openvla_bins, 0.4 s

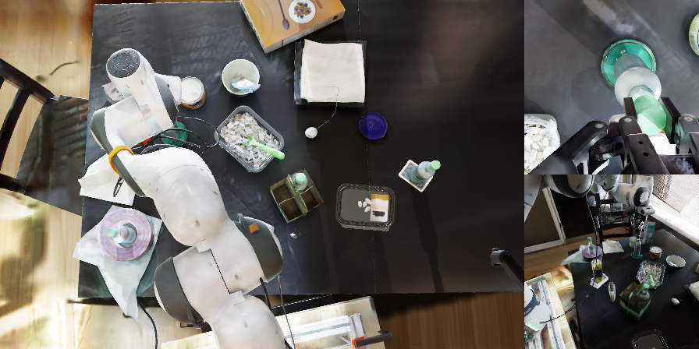R -277 -157 1229, 0 20 98, -76 -64 13, 26. Camera 1352, 0 -18 -98

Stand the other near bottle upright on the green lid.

128 129 134 128 128 128 0
